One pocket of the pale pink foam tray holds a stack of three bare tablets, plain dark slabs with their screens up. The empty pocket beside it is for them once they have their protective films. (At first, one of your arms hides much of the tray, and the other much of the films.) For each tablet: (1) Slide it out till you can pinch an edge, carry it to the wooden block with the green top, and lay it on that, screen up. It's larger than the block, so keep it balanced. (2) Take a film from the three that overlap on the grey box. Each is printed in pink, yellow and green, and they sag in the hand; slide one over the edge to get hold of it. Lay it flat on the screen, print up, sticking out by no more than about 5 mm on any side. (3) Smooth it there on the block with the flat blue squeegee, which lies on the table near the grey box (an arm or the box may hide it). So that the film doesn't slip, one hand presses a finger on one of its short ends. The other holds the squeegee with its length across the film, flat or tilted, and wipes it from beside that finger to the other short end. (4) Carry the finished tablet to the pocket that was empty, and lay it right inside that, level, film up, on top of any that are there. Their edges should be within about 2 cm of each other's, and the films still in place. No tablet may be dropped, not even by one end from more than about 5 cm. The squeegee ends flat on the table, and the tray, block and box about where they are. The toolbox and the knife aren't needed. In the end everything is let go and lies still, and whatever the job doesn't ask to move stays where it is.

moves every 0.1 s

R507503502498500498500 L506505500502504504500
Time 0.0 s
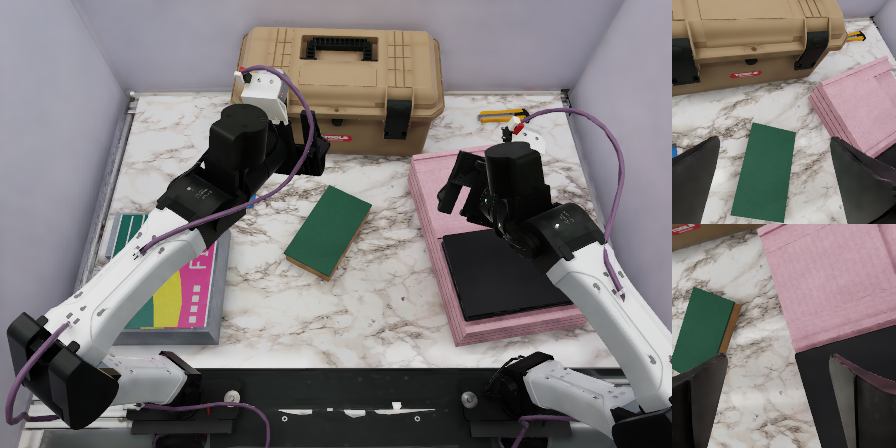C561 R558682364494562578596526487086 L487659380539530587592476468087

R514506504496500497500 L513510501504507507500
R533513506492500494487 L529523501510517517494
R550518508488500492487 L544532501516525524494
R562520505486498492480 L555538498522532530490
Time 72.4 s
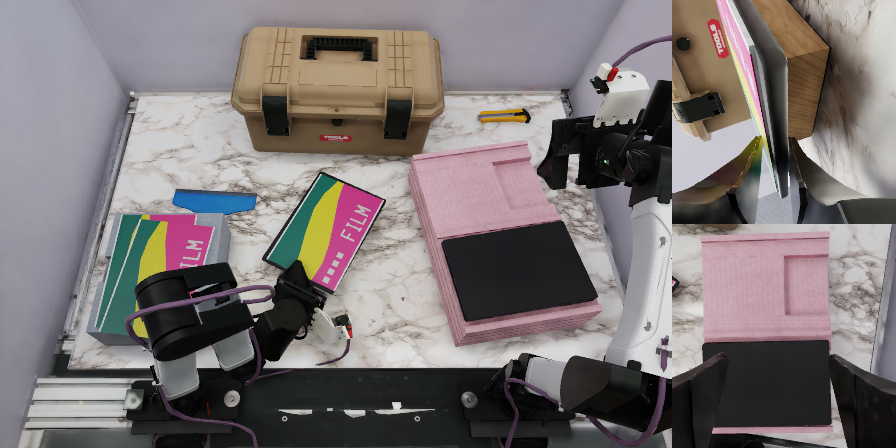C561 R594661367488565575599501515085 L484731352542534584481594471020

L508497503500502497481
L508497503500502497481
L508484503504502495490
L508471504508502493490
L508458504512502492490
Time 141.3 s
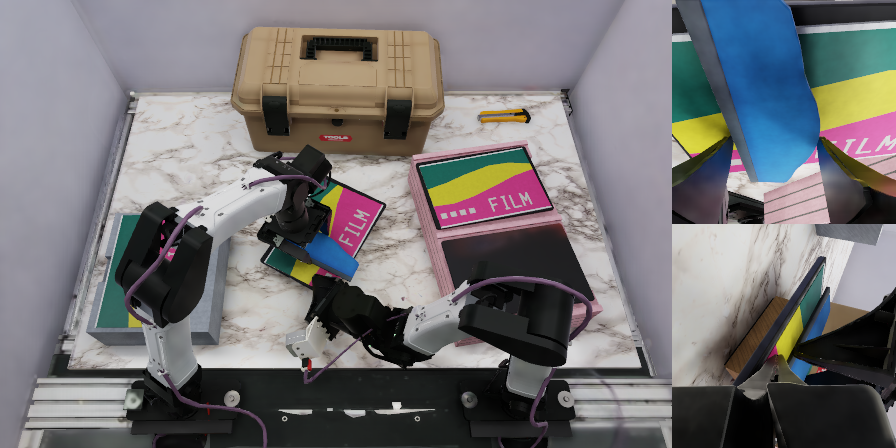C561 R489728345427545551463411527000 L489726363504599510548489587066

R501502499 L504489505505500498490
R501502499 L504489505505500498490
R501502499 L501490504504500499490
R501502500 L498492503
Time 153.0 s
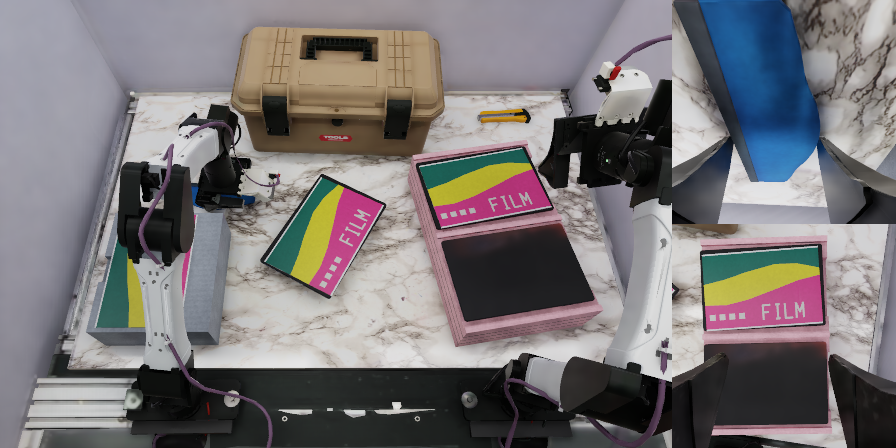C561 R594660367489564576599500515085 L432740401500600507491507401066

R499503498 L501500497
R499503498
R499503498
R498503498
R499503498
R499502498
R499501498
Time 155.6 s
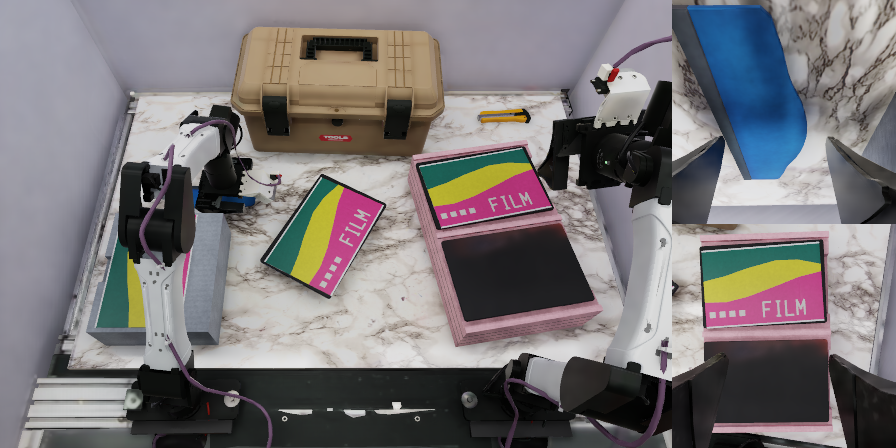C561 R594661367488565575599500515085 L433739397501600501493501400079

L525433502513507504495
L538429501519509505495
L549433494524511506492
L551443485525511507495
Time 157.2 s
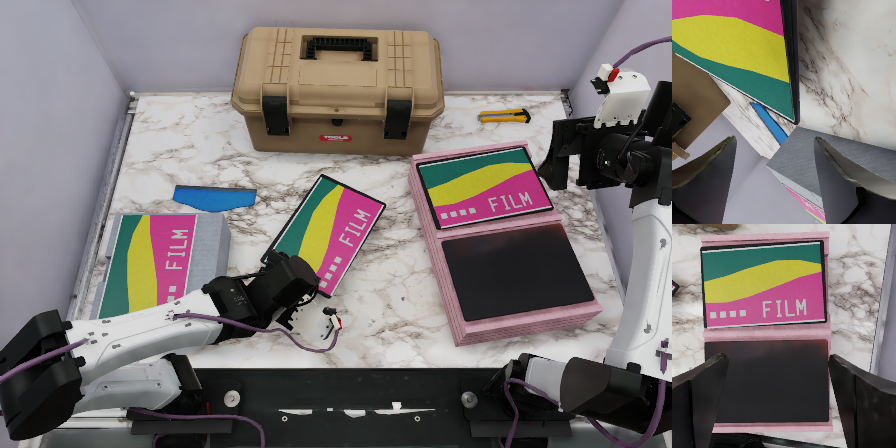C561 R594661367488565575599501515085 L474719342525577559453563438061

L516496489527500471500
L514496497524498472500
L515493508522496474500
L517491515521494475500
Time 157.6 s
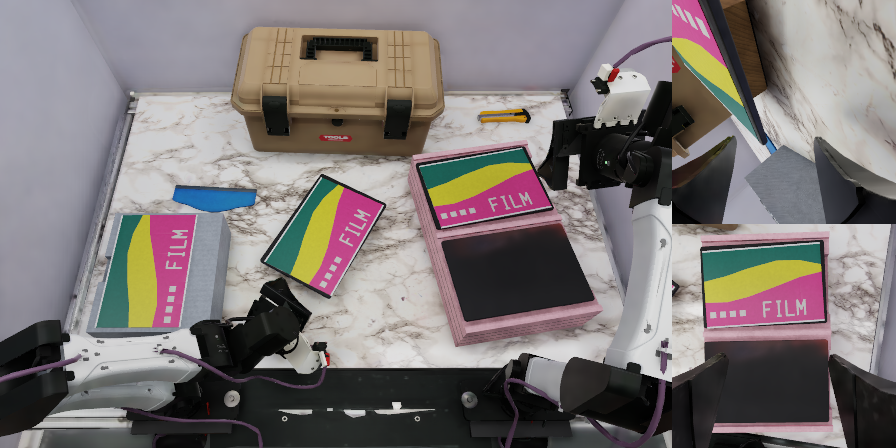C561 R594661367488565575599501515085 L474729336538564567459576450061

L519488519520494477500
L520486519519495478500
L520481518518495479500
L520475517517496479500
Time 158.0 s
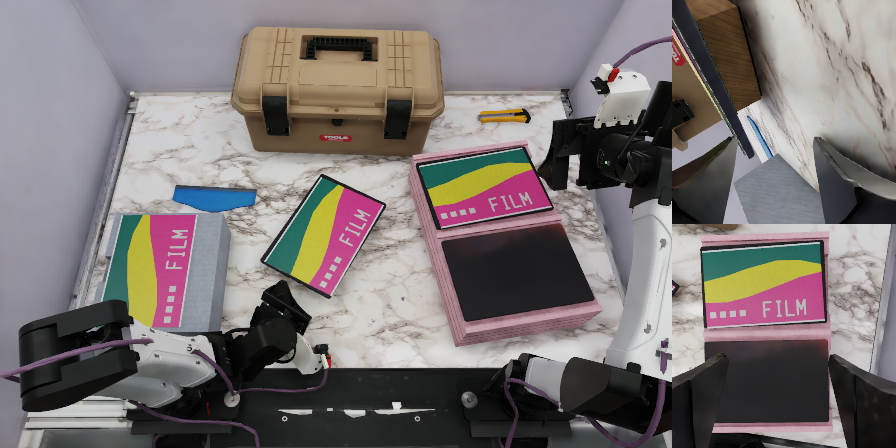C561 R594661367488565575599501515085 L475735338540554574466584457059

L517476513513497482500
L514478510511498485500
L512478508509498488500
L511478508508498490500
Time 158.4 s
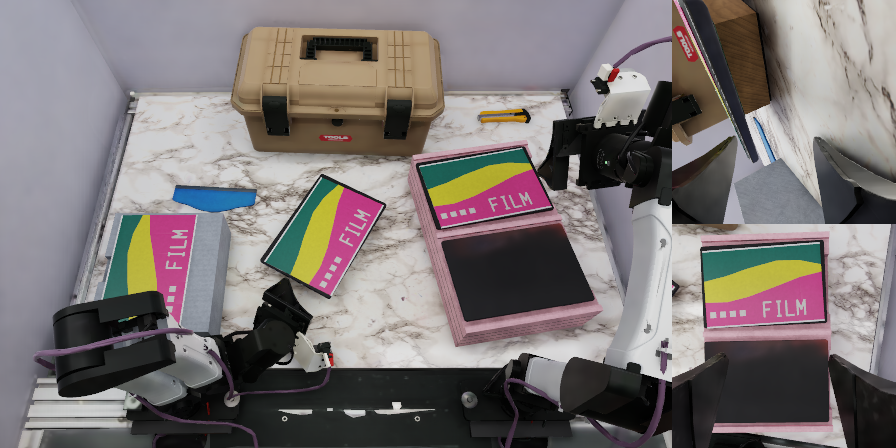C561 R594661367488565575599501515085 L476735339543548576472587461059

L510479507507498491500
L509479508507498491500
L508480508506498492500
L507483507505498493500
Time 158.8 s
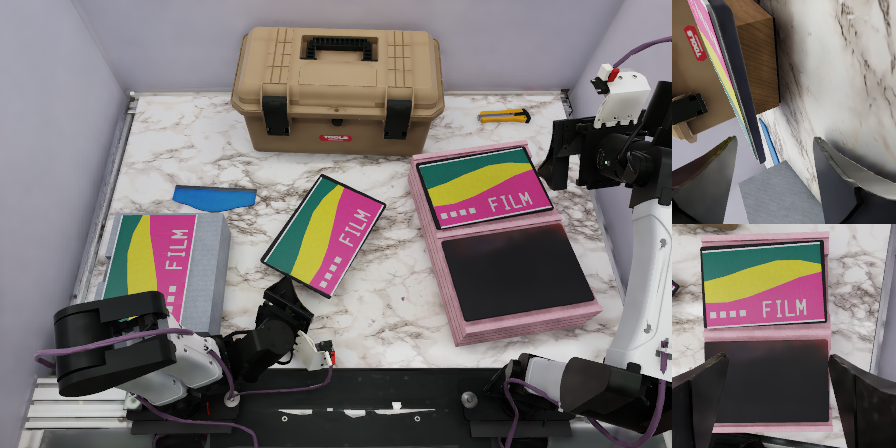C561 R594661367488565575599501515085 L478732340545545577475589463059

L505487505504498495500
L505489504503499496500
L504492503502500497500
L504495502
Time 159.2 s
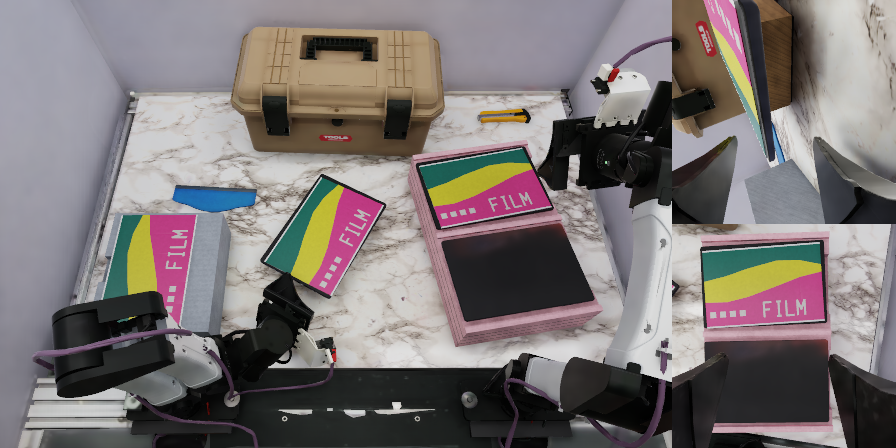C561 R594661367488565575599501515085 L478730341545541579478591465059

L504497501
L503500500
hold
hold
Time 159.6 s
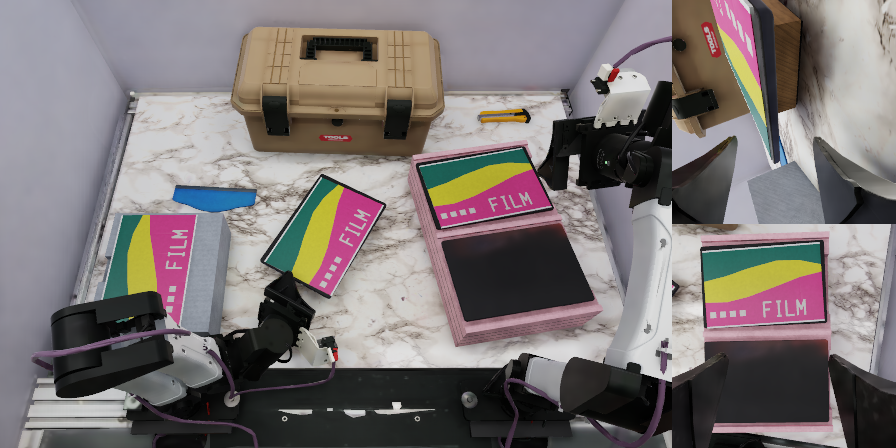C561 R594661367488565575599501515085 L479729341546540579479592466059

L500502499
L500502499
L500502499
L500502500
L500502500
L500502500
L500502500
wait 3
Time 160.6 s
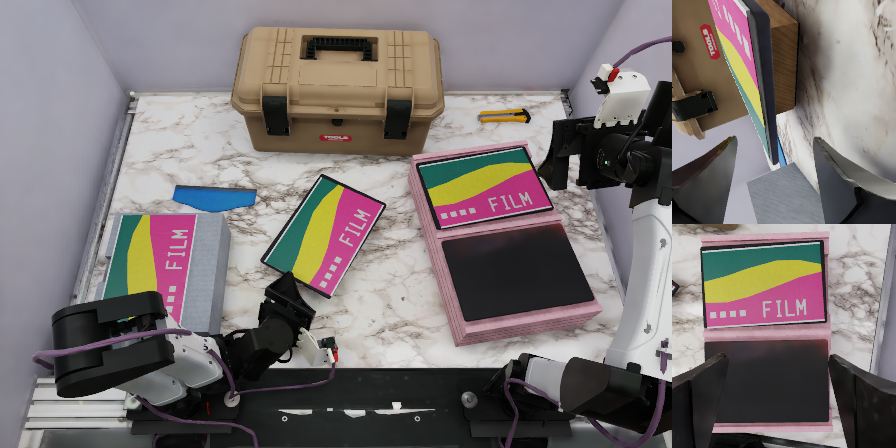C561 R594661367488565575599501515085 L479729341547540579479591466059

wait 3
L500500501
L501500503501499499500
L503500504
L504499506503499498500
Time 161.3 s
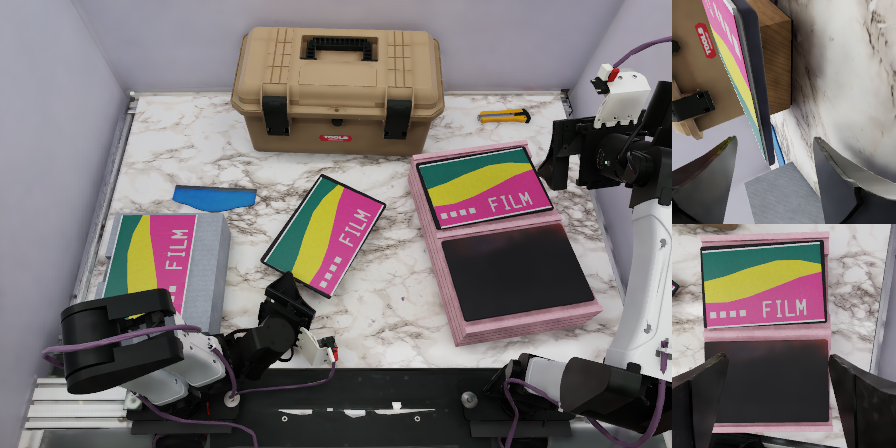C561 R594661367488565575599501515085 L479731341545541579478591465059

L506496507504500496500
L507495509505500495500
L509493510505500494500
L511491512506501493500
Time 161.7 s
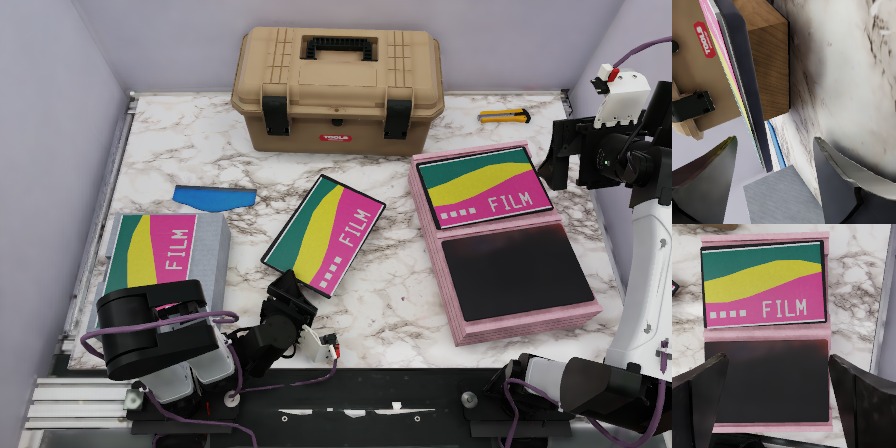C561 R594661367488565575599501515085 L479733344544540580477592467059

L513489513506501493500
L512490513506501493495
L512489513506501493495
L512490513506501493494
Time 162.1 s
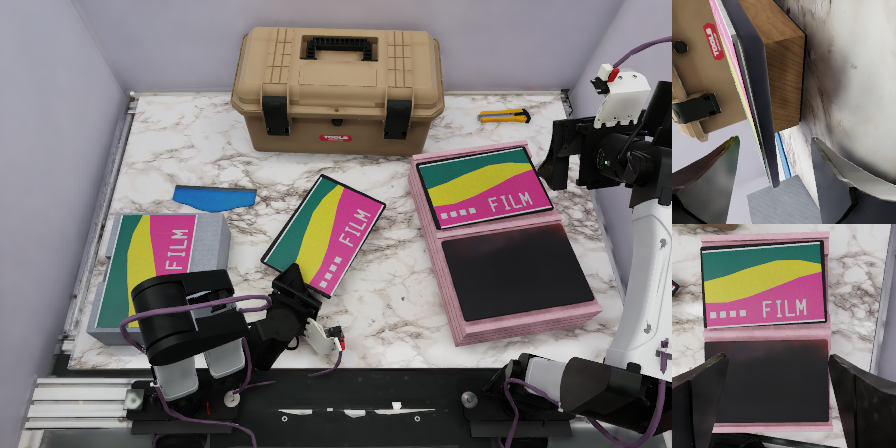C561 R594661367488565575599501515085 L482732348545535582480593471055

L511491513506501494500
L510491510505502494500
L509491508504502495500
L507491505503502495500
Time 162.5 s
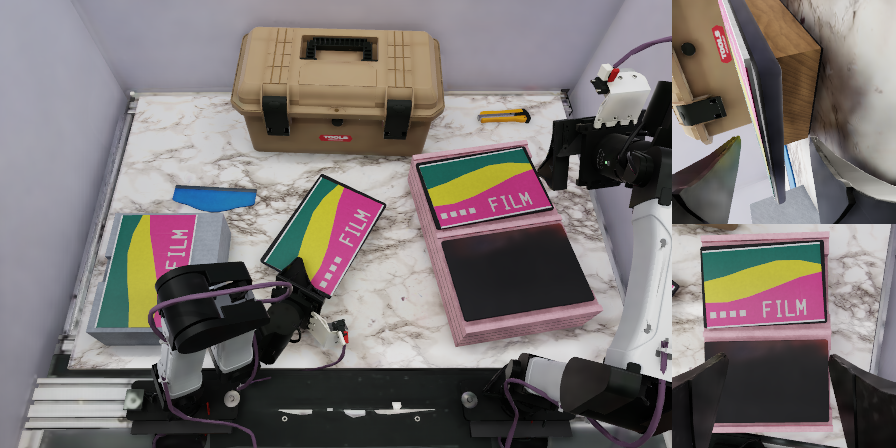C561 R594661367488565575599501515085 L484732351546532583482595474054

L505493502503501496500
L503496500502501498460
L501497499501501499460
L501496499501501498460
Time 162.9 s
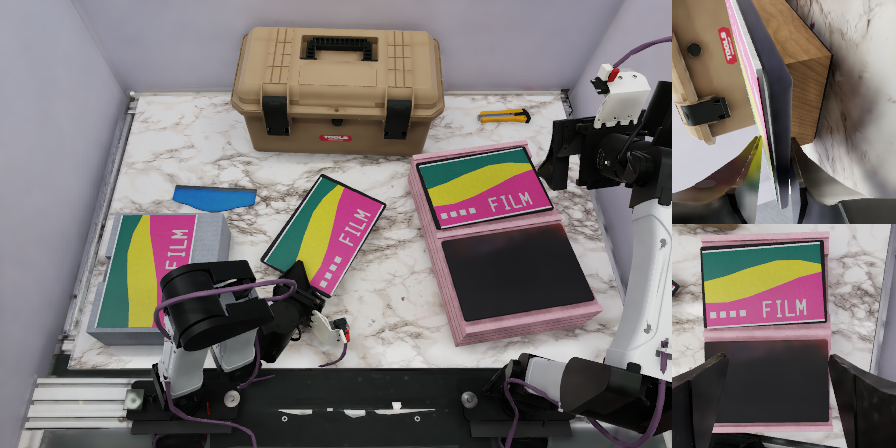C561 R594661367488565575599501515085 L485731352547529583484596475020

L501497499501501498481
L501497499500501499481
L500499499500500500482
L500488499503500499490
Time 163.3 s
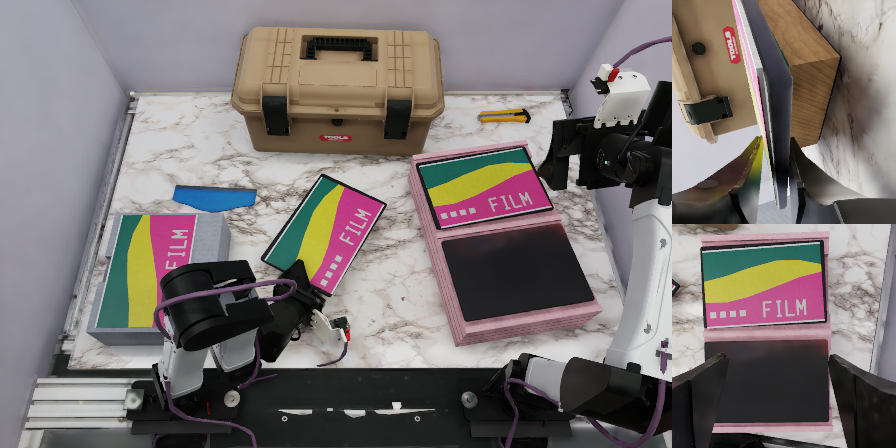C561 R594661367488565575599501515085 L485730352547528584486596476018

L500474500506500497490
L501462500509501495490
L499457500510500495484
L497462499509500497489
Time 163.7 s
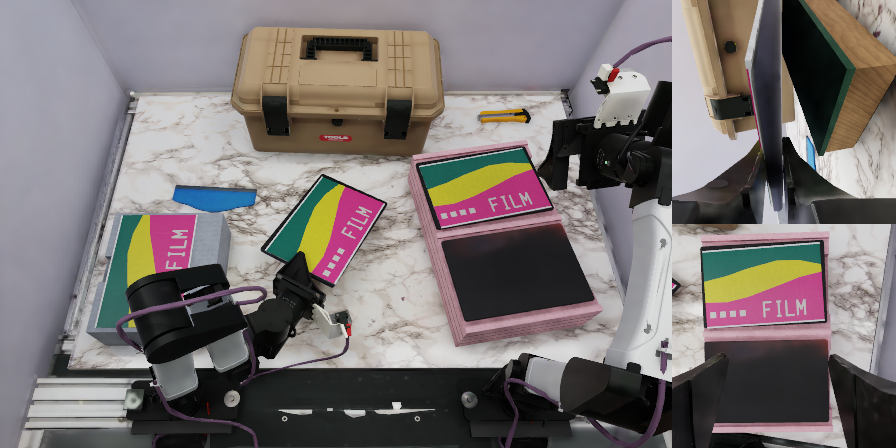C561 R594661367488565575599501515085 L486720353550519585490598483011

L496463499509499497490
L498462500510499495490
L500463501510499493490
L500467502509498491490
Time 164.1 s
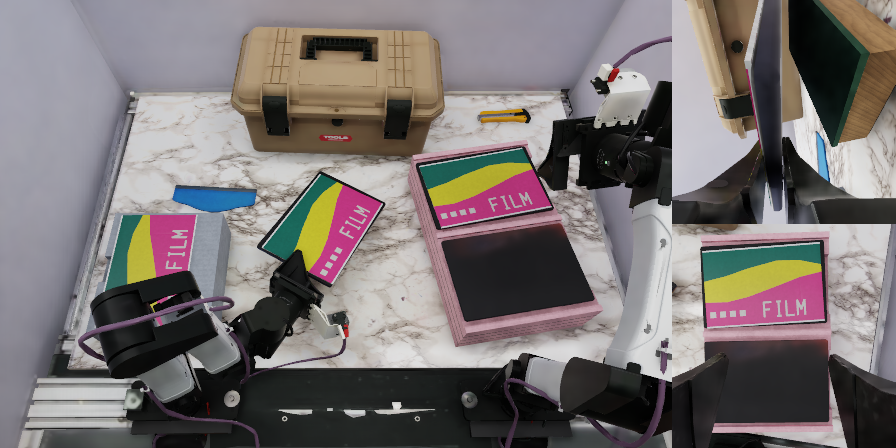C561 R594661367488565575599501515085 L485718352550520584486598485011

L500470502508498491490
L501470502508498490490
L501469502509498489490
L501468502509498489490
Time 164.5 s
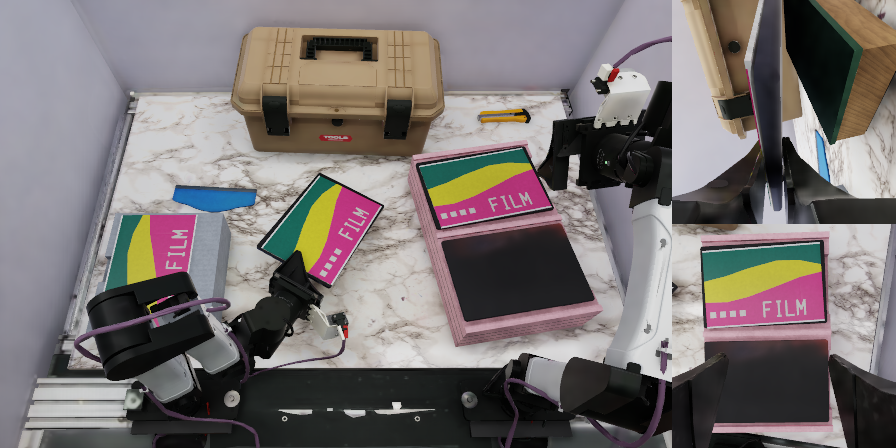C561 R594661367488565575599501515085 L485718352549522584484597484011

L502468503509498489490
L501468503509498488490
L501471503508498488490
L501476503507498490490
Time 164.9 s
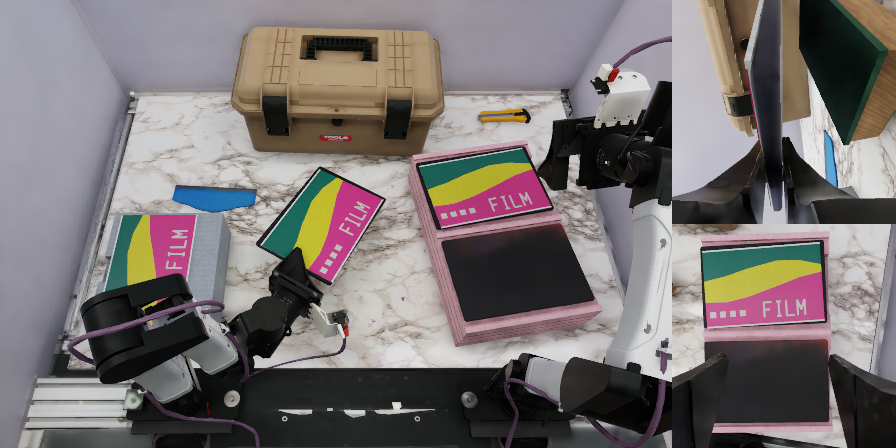C561 R594661367488565575599501515085 L485714352549517585487598488011

L501482502505498492490
L501486501504499493490
L502490501502500495490
L502494500501501496490
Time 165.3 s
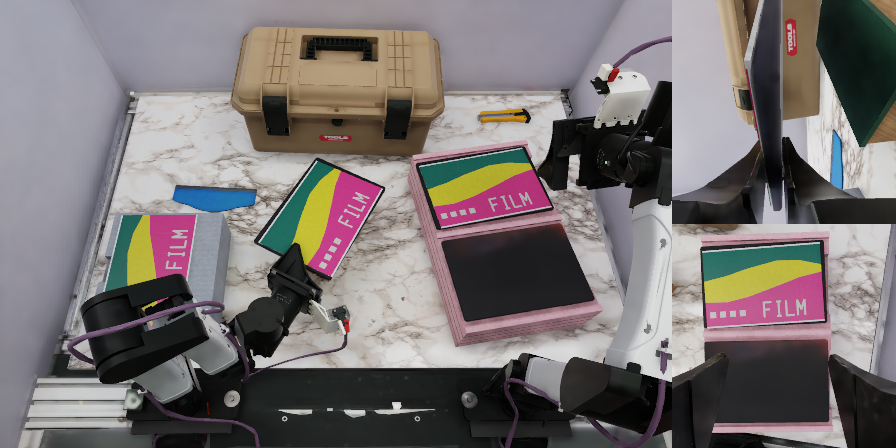C561 R594661367488565575599501515085 L485711353548511587493599492011

L502498500
L502500500
L502502500
L503502500
L503502499
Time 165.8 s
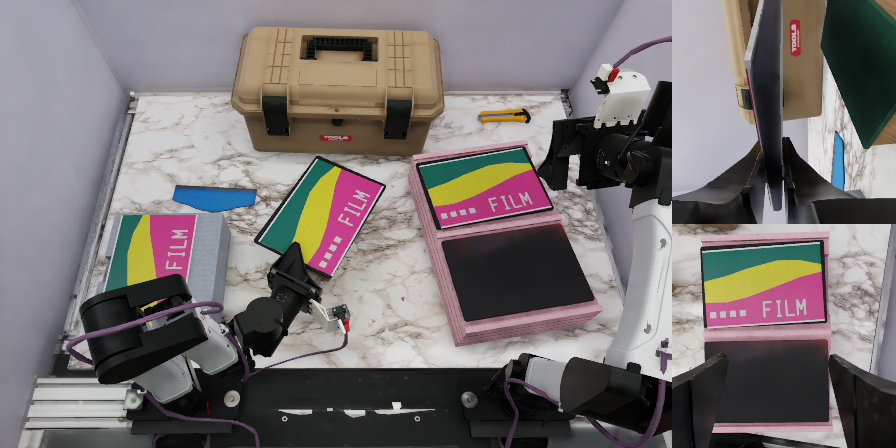C561 R594661367488565575599501515085 L485710353549509587494600492011

L503502499
L502502500
L501502500
L501502500
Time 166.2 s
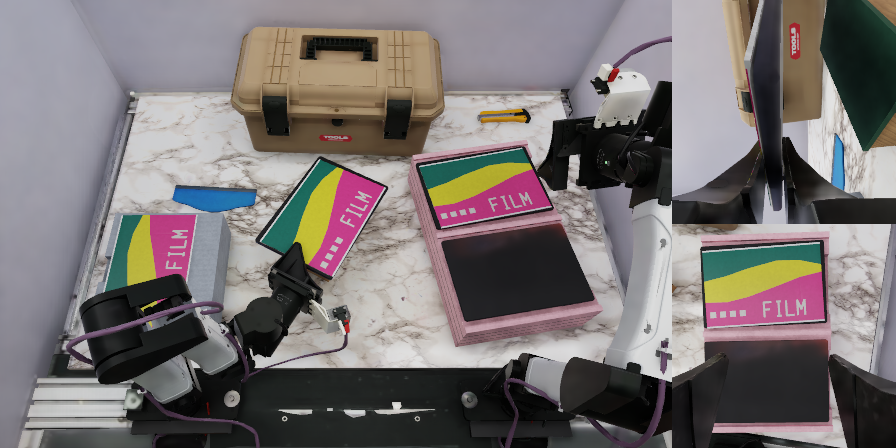C561 R594661367488565575599501515085 L485710352550509586494600492011

L501502500
hold
hold
hold
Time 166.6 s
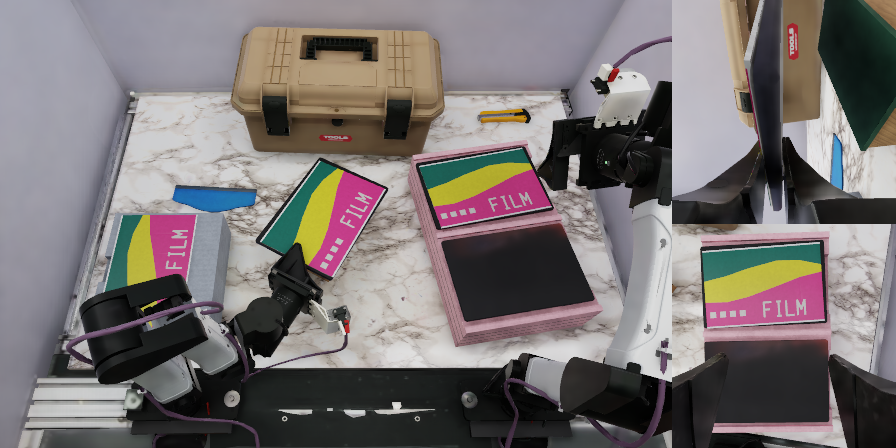C561 R594661367488565575599501515085 L485710352550510586494599492011

hold
hold
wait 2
L501493501501500500490
L501488502502500499490
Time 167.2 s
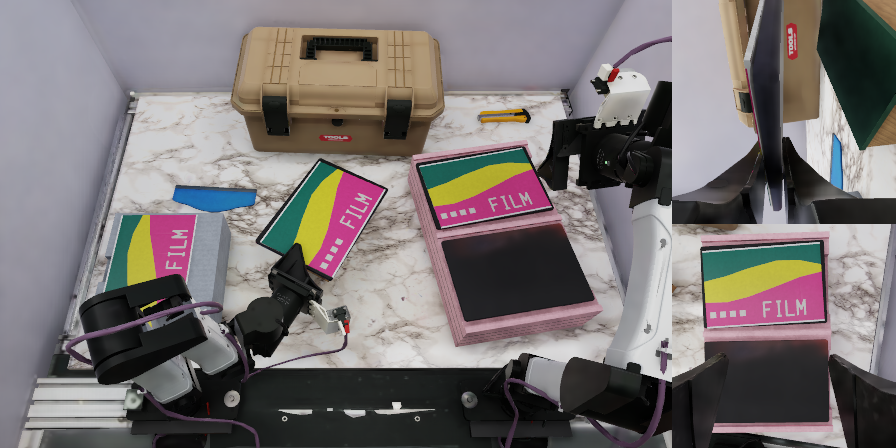C561 R594661367488565575599501515085 L485710352550511586494599491011

L503473504504500498490
L506460506505500497490
L515457510505504498490
L522461512505507500490
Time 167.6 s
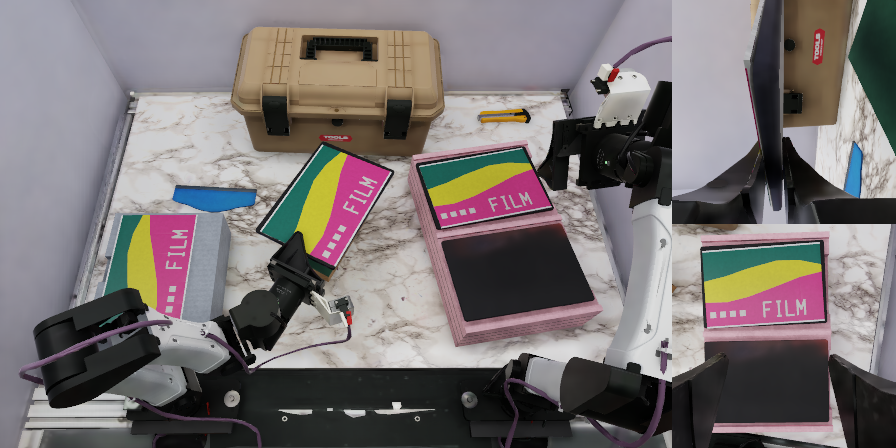C561 R594661367488565575599501515085 L487697354551502586503600497011

L537480515503514504490
L550498516501520507490
L563507516500526508490
L571508515500530507490
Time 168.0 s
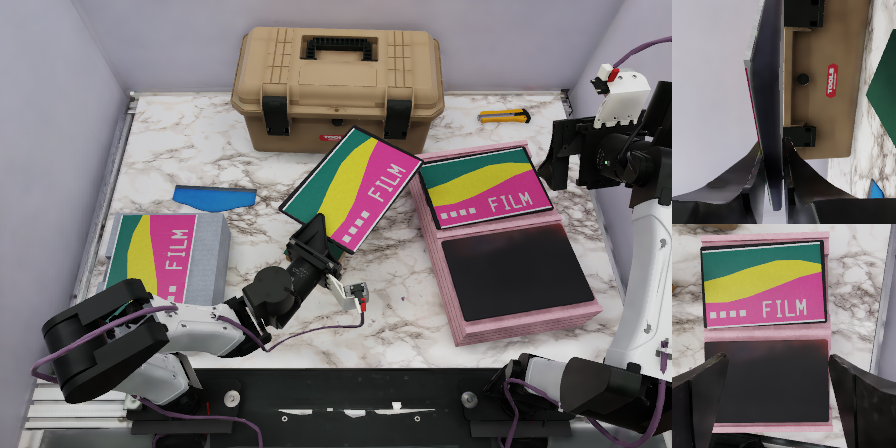C561 R594661367488565575599501515085 L499695360562503578500600497011

L573502515501531504490
L572495516503531501490
L570491520504529499490
L567490522505528498490
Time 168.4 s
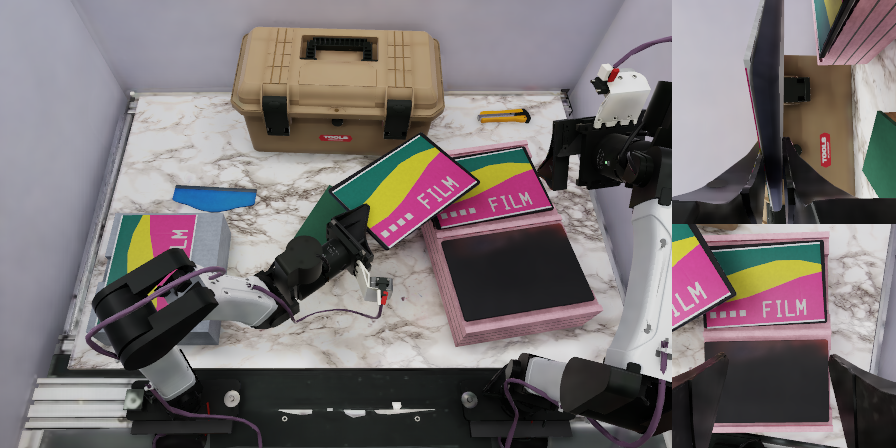C561 R594661367488565575599501515085 L519697366581506559496600494011

L563491526505526498490
L559492527504524499490
L557492529504523499490
L556492530504522499490
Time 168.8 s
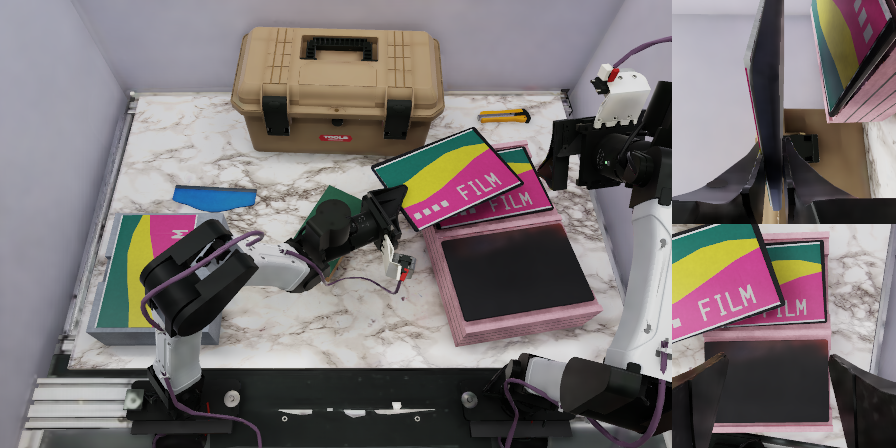C561 R594661367488565575599501515085 L537696376591505542497600495011

L555493532504522499490
L555495532504522500490
L548501528503520502490
L541506523502518503490
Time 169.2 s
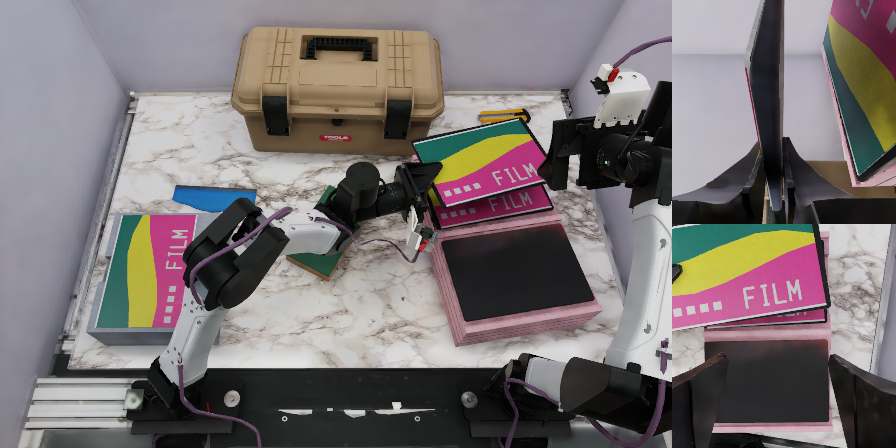C561 R594661367488565575599501515085 L553695387597503525497600497011

L526516513501513506490
L515524506500510509490
L506525502500506510490
L502522501501504509490
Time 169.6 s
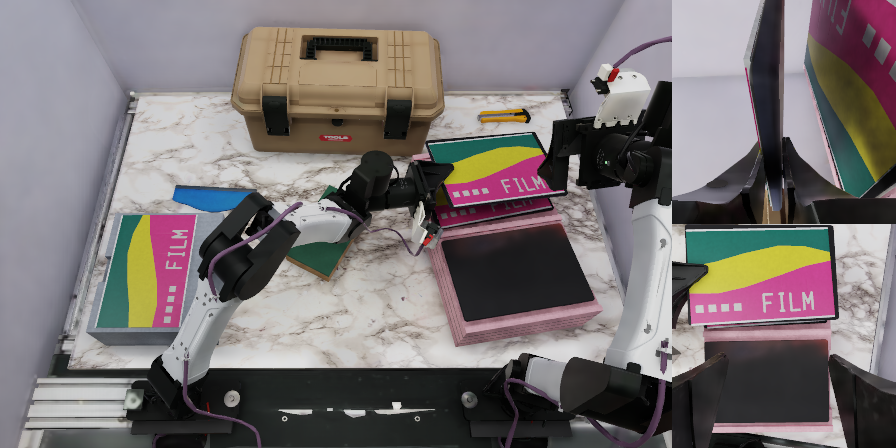C561 R594661367488565575599501515085 L558701389598510517491599495011

L501512503502503505490
L500503504504502502490
L501496504505502500490
L501493504505502499490
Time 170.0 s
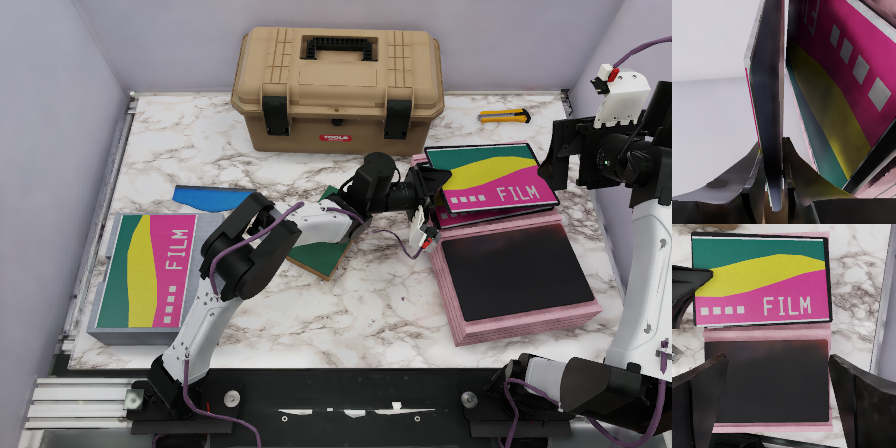C561 R594661367488565575599501515085 L558706389597516516485599493011

L501492504505502498490
L501492504504502498490
L501492504504502498490
L500494502503501499490
